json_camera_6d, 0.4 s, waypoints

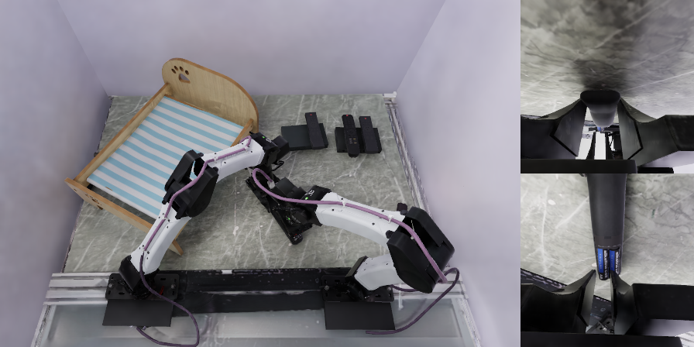R 99 172 948, -15 27 95, 87 -42 25, 20. L 42 101 1032, 12 66 74, 85 -45 27, 41. Camera 958, 2 -50 -86
{"right": {"position": [0.099, 0.172, 0.948], "rotation": [-0.470, -0.865, 0.177, 0.871, -0.421, 0.254], "gripper": 0.020}, "left": {"position": [0.042, 0.101, 1.032], "rotation": [-0.512, -0.600, 0.614, 0.851, -0.453, 0.267], "gripper": 0.041}}

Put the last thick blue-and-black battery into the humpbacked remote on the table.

{"right": {"position": [0.096, 0.171, 0.943], "rotation": [-0.499, -0.848, 0.181, 0.853, -0.443, 0.275], "gripper": 0.020}, "left": {"position": [0.042, 0.101, 1.032], "rotation": [-0.513, -0.599, 0.615, 0.851, -0.452, 0.269], "gripper": 0.000}}
